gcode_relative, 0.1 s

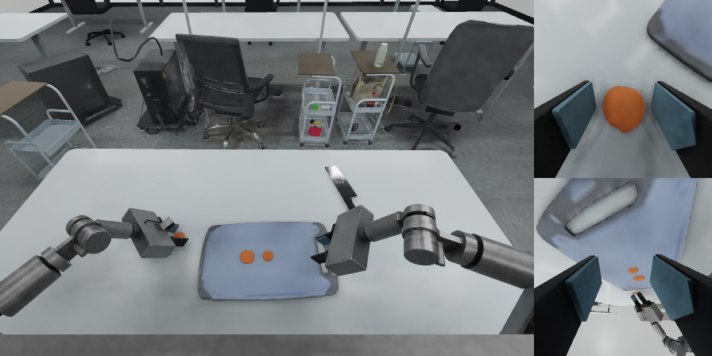R 400 -143 97, 20 49 -85, -93 37 0, 49. L 492 285 19, 40 -47 -79, -77 -64 0, 55. Base. Camera 71 0 728, 69 0 -73, 0 -100 0

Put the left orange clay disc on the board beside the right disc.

T1 G91 G1 X0.0 Y0.0 Z0.0 A0.0 B0.0 C0.0 S48.3
T2 G91 G1 X0.0 Y0.0 Z0.0 A0.0 B0.0 C0.0 S49.1
